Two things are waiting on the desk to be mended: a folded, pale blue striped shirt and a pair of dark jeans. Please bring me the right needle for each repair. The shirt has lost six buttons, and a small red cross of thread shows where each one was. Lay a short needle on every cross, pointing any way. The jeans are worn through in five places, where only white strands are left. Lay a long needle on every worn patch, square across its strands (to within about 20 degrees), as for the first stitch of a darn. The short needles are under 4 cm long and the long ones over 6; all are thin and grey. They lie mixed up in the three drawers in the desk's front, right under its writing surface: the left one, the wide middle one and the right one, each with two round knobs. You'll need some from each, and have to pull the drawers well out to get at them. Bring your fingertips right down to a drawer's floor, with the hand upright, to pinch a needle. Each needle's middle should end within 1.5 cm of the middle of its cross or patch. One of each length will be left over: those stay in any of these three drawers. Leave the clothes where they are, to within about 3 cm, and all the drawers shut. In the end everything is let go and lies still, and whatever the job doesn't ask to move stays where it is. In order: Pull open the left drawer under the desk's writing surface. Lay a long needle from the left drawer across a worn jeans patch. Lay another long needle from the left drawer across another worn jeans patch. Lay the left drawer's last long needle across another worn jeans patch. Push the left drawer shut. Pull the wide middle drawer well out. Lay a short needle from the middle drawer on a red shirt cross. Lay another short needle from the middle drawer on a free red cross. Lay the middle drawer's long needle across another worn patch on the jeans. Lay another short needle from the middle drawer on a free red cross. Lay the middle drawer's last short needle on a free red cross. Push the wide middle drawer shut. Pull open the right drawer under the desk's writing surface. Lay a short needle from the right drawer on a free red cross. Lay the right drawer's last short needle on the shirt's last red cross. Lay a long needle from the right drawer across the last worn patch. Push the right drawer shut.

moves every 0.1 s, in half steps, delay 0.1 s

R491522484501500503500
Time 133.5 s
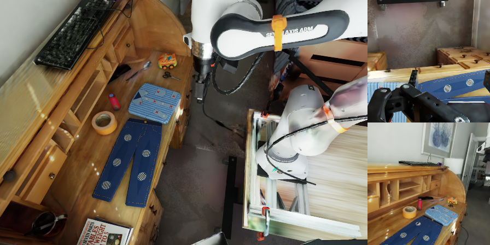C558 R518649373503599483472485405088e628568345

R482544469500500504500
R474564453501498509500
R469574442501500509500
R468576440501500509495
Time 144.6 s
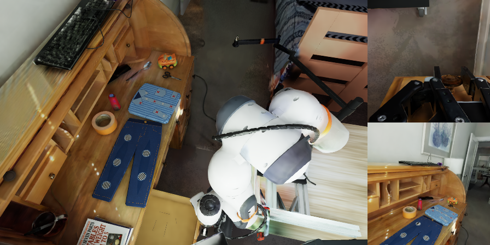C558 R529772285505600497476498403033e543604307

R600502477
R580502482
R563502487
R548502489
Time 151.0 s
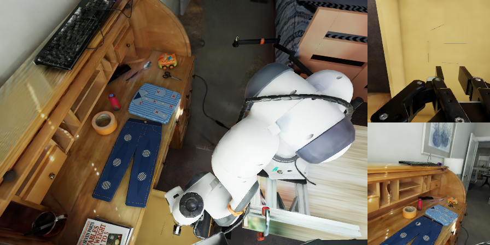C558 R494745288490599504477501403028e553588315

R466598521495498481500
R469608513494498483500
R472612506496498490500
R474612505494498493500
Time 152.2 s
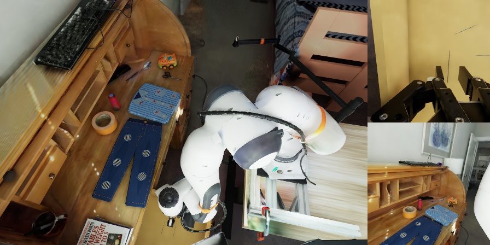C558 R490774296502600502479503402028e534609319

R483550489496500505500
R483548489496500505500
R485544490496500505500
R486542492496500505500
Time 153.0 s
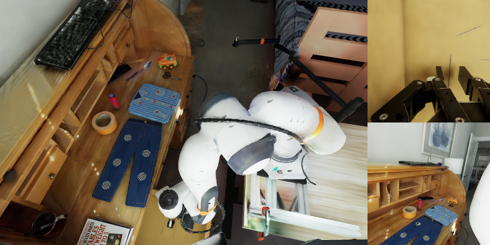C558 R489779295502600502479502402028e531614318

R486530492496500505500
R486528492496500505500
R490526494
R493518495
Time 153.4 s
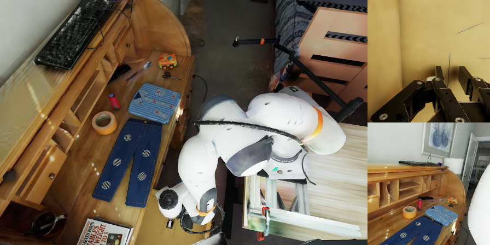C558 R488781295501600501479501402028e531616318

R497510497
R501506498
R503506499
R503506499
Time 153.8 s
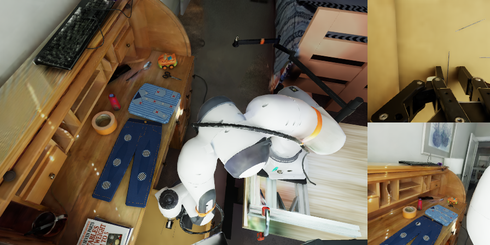C558 R487782294500600500479500402028e530618317

R503506499
R503506499
R503506499
R503506499
R503506499
R503506499
R504506500
R504504500500500500471
R504504500500500500471
R504504501501500498475
R505504504501500498484
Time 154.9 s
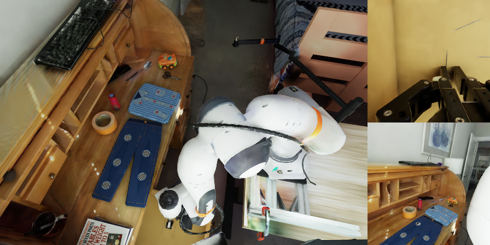C558 R487782293499600499479499402006e530618317

R506504507501500498494
R506504511
R506490511
R506474511
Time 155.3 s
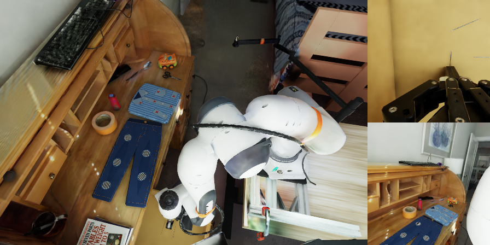C558 R487782293499600499479499402001e531616317

R506430511
R506386511
R506344511
R509352510
R514336512
R523328513
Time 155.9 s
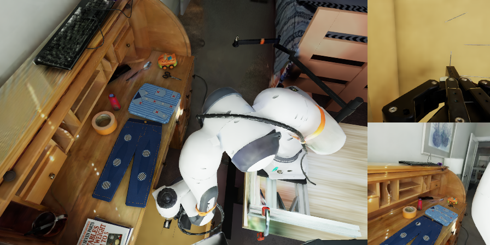C558 R484769293498600499479499402001e535607319

R527360513
R527348513
R528384516
R527412517
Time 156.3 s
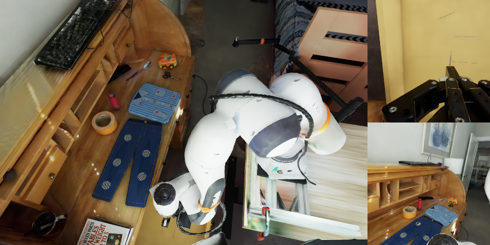C558 R484754292498600500479499402001e541596322

R527438517
R526454517
R522460515
R519460512
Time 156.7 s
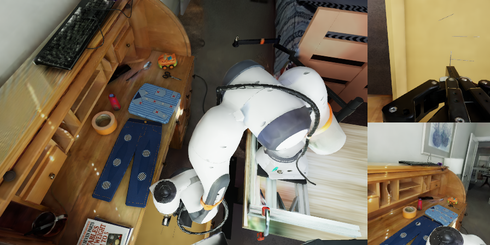C558 R486751293499600500479500402001e544592324

R512460509
R502462505
R497468501
R494480498
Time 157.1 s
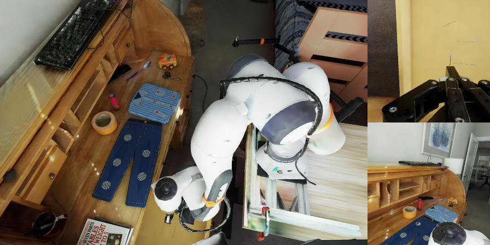C558 R488747294501600500479500402001e546589326

R496492499
R497504497
R496508499
R496510499
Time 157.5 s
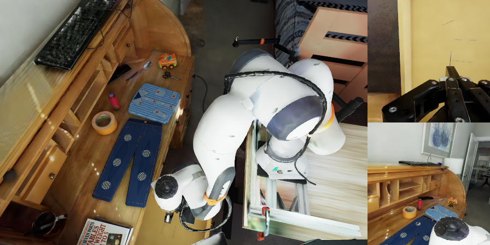C558 R488745294500600500479500402001e547587326

R494508498
R494508498
R494508498
R494508498
R494508498
R493506497
R493504497
R493502497
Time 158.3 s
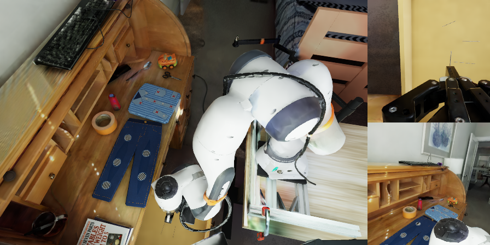C558 R488746294501600500479500402001e547588326

R494500498
hold
hold
hold
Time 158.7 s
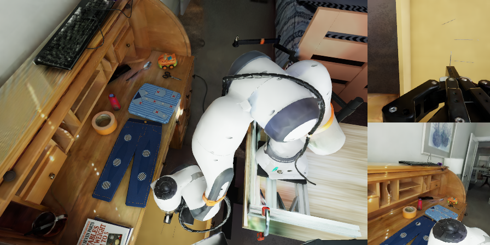C558 R488746294500600500479500402001e546588326

hold
R489474522500484500500
R476450544500470500500
R468426565498456499500
R464408578498450499500
R465404583499446497500
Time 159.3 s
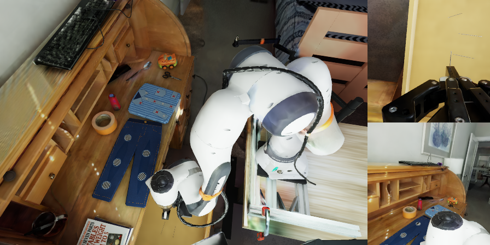C558 R483742299499600499493498400001e547587330

R466410581501446498500
R463428576501444496500
R457446569503444497500
R449468564503446497500
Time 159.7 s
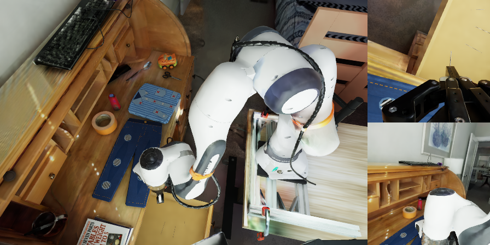C558 R474731312499600497523498403000e549582340

R441484561503450497500
R437498557503450497500
R431510554504452495500
R449514536502466494500
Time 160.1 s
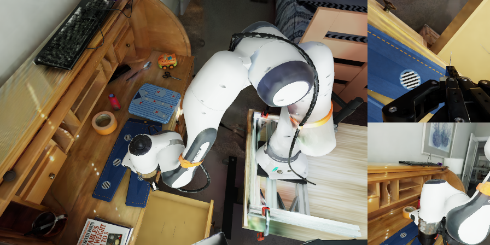C558 R465728322498600499546500411000e548583345

R451516530502470494500
R455516525502470494500
R457512526501470496500
R468508520501478496500
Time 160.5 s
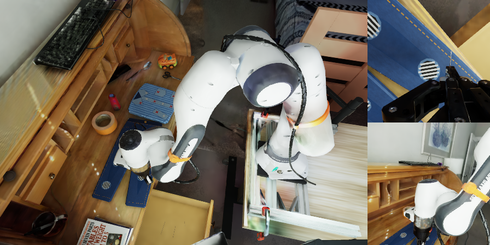C558 R457731326498600500558501419000e543587347

R477514515501484496500
R486518507501488496500
R491522505500490494500
R494522504500492496500
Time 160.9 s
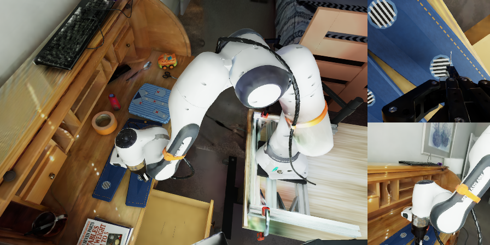C558 R455733328498600500563501422000e541590348

R493520506501494496500
R493516506501494496500
R491516505501494498500
R491514505
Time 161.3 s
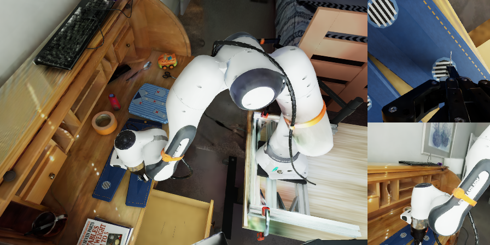C558 R454736329499600500564500424000e538592349

R493508506
R494504504
R495500502
R495498502
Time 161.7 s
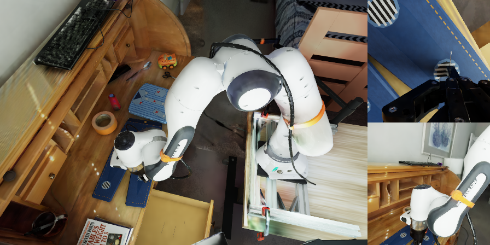C558 R454738329500600500565500424000e537594349

R497496503
R497496503
R497498501
hold
hold
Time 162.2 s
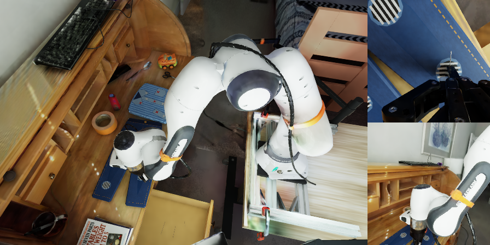C558 R453738330499600500566501425000e537594349

hold
hold
hold
hold
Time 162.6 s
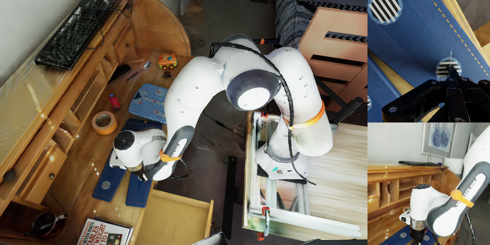C558 R453738329499600500566500425000e537594350

hold
hold
R502500501501500498515
R500500500501500498515
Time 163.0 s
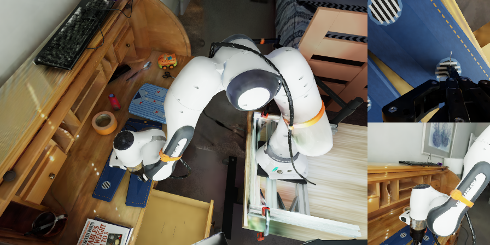C558 R453738329500600500566500425002e537594350

R500488500500500500511
R500478500
R514460482500490500500
R530444462498482499500
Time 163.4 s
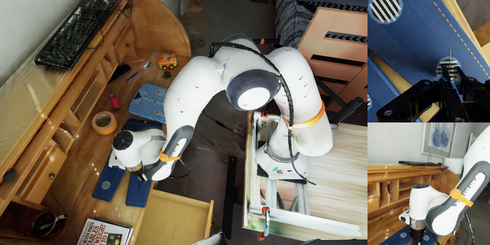C558 R453737329500600500567500425014e538593349

R546450443498474499500
R563460433498472499500
R576476429500470500500
R581486431500470500500
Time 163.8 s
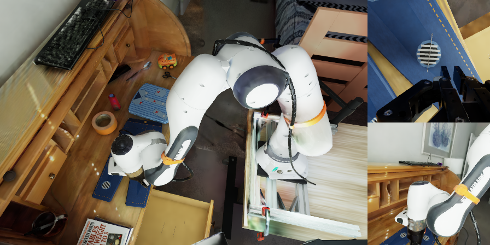C558 R456733320501600498575498434014e540591348

R579490430499470502500
R576492429499470504500
R571498431498468506500
R571504431496468505500
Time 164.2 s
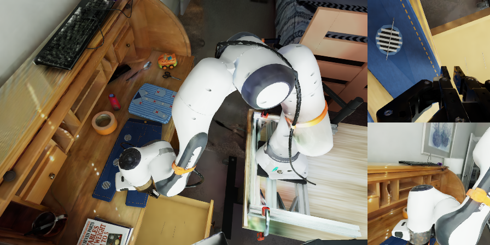C558 R465733308504600497584496446014e542589346

R569516435496468505505
R569524439496468505505
R565536444494470504506
R563548443494470504500
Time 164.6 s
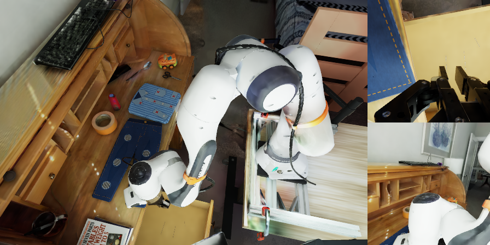C558 R475736298504600496592494461020e542589343

R556560447494474504505
R551572447494478504500
R543580451496484505500
R535586456498488506500
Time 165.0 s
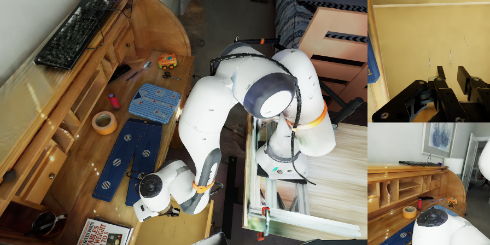C558 R484745289505600495597493475025e539593339

R527590459501492507500
R516592459503498508500
R508594458505502509500
R504596458505504509500
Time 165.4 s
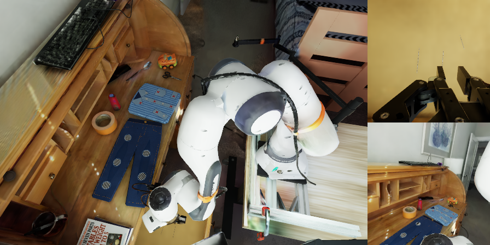C558 R489757284505600497598494480025e535601332

R504596458504504510500
R500590461504504510500
R497570469503506510500
R494560478501506509500
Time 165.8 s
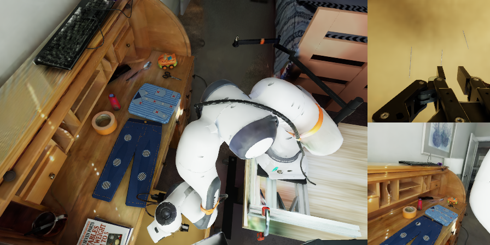C558 R491769279504600499598496480025e532609324

R488550487501506509500
R488542493499504508500
R488538493500504506500
R490532494500504506500
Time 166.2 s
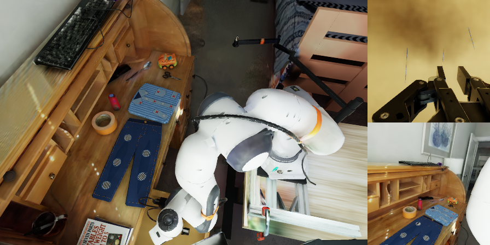C558 R491776278503600501598497480025e530615319

R490526492499504508500
R491522494499504508500
R492520493499504508500
R492516493500504506500
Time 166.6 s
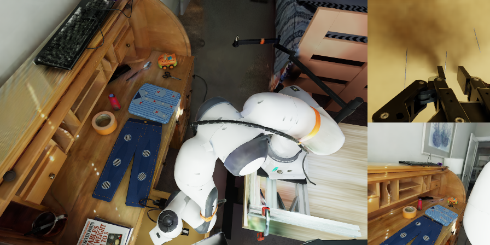C558 R491780278503600501598497480025e530618318

R491514494498504506500
R491512494498506506500
R493510497498504506500
R493508497498504506500
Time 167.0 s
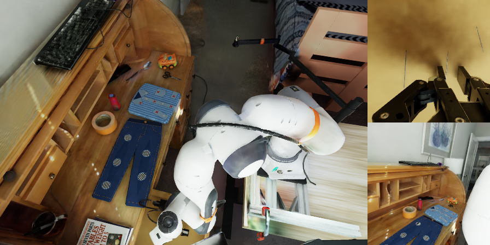C558 R490782277503600501598497480025e529620318

R494506498500504506500
R494506498500504506500
R496506499500504506500
R496506499500504506500
R497506497498504506500
R499506497498504506500
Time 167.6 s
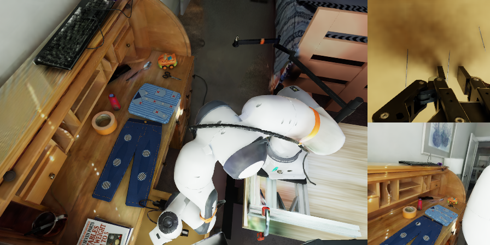C558 R490782277502600501598499479025e529620317

R500506500
R504506501
R500500500
hold
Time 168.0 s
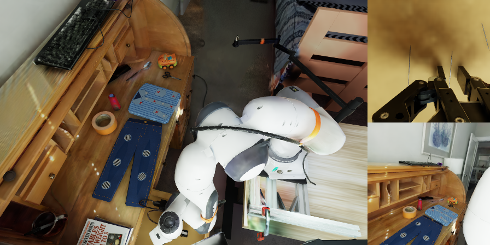C558 R489782276500600500598500479025e530621316

hold
hold
R500502500500500500475
R500506500500500500475
R502502501500500500479
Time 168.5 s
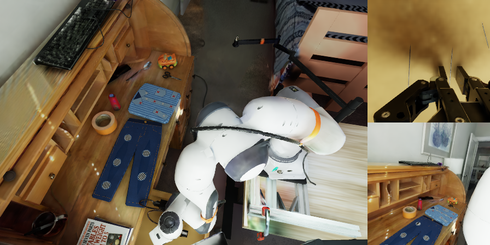C558 R489782276500600500598500478012e530621316

R500500500500500500488
hold
hold
hold
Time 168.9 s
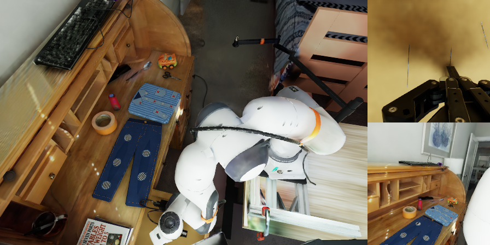C558 R489782276500600500598500478001e530620316

R499486502
R497474501
R499430502
R499386502
R501346503
R512320509
R520354519505500493499
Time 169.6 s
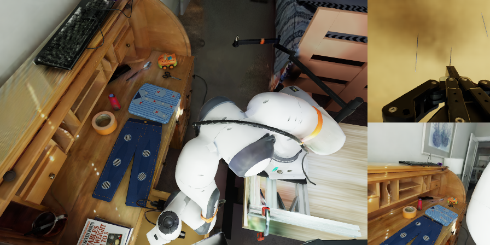C558 R485770273497600498598503478001e533612318

R527354524505500493499
R531354525504500491499
R532386522503498493499
R532416523503496493499
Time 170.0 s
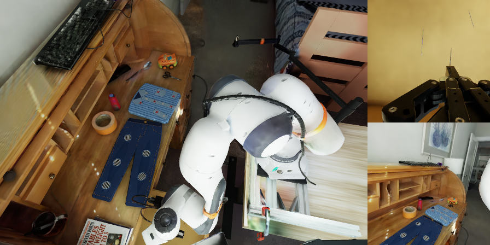C558 R485755273497600499597503477001e537601323

R532448523503496493499
R532470522504496491499
R529478520503496493499
R523478518503494493499
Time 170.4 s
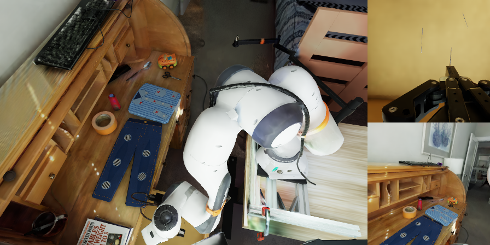C558 R487749275498600499597502476001e541595325

R518476514502496494499
R511478511
R506486507
R504494501
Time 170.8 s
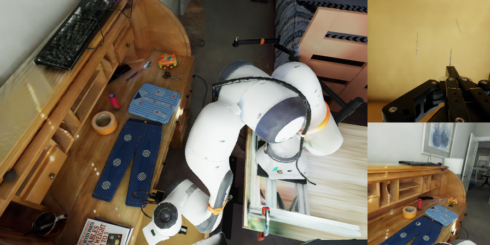C558 R489746276500600500598500478001e542593327

hold
R499506497
R497506497
R495506496
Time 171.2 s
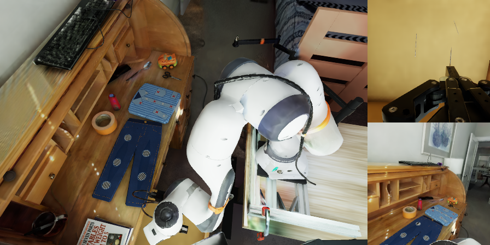C558 R489745277500600500598500478001e542592327

R495506496
R495506496
R495506496
R495506496
R495506496
R477490515500514500499
R457476532498528499499
R455472536498528499499
R448462548500534500499
R448452555500538500499
